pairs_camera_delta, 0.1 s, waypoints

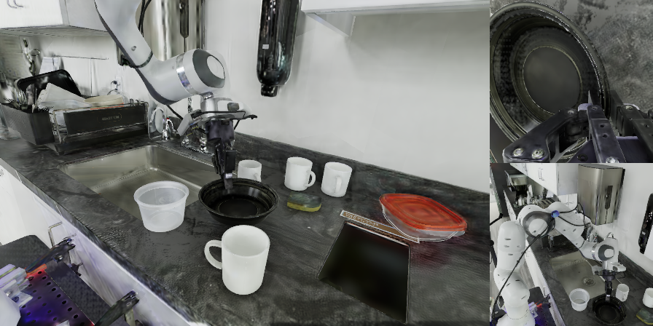R -48 54 629, 13 99 -9, -39 14 91, 12. Camera 499, 7 -93 -37

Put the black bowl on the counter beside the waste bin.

position x=+3 y=+18 z=+10 rotation rx=+0.9 ry=-1.4 rz=-0.2 grip=-12
